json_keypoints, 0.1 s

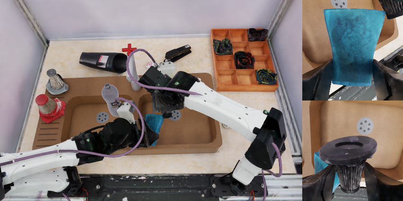R 244 -44 198, 51 6 -86, 11 -99 -1, 46. L 157 17 144, 58 -62 -52, -30 -76 57, 60. Camera -167 -31 964, 49 4 -87, 0 -100 -5
{"right": {"points": [183.2, -51.9, 301.3, 240.8, -11.5, 198.6, 248.1, -77.0, 198.1]}, "left": {"points": [87.0, 91.4, 206.7, 145.1, -13.7, 166.8, 168.9, 47.6, 120.8]}}

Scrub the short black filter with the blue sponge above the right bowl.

{"right": {"points": [183.2, -51.9, 301.3, 243.3, -33.8, 198.5, 245.6, -54.7, 198.3]}, "left": {"points": [83.6, 99.6, 207.8, 147.0, 8.8, 157.7, 158.7, 38.3, 134.4]}}
